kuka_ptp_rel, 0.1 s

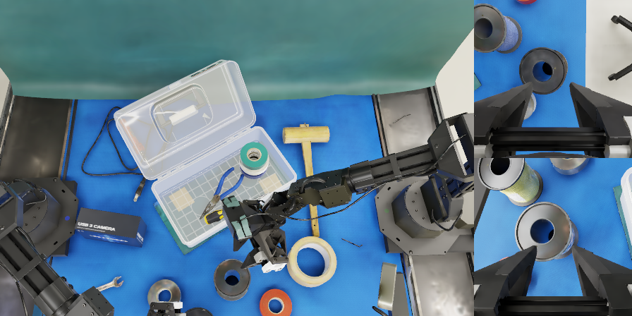R joints 6 5 27 45 29 -44, -116 -26 128, -40 51 -77, 91 35 -24, 37. L joints -45 16 -6 25 67 -49, -284 75 186, 11 -41 -90, -99 2 -13, 39. Camera -282 2 1018, 40 -2 -91, -2 -100 2

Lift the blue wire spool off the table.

R: PTP_REL {A1 0.00, A2 -0.03, A3 -0.06, A4 -0.07, A5 -0.02, A6 0.10}
R: GRIP(37.6)
L: GRIP(39.7)
